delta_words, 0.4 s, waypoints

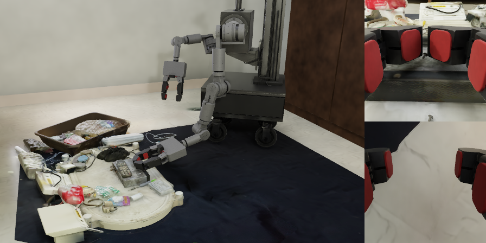R -85 789 2676, -12 95 -28, -91 0 41, 106. L -262 882 1740, -88 21 -43, -43 5 90, 2. Base. Camera 953, 0 34 94, 100 0 0

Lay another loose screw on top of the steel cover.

R right 0 tipaway 0 open 1 L left 4 down 3 near 1 tipaway 0 close 1 B500500500
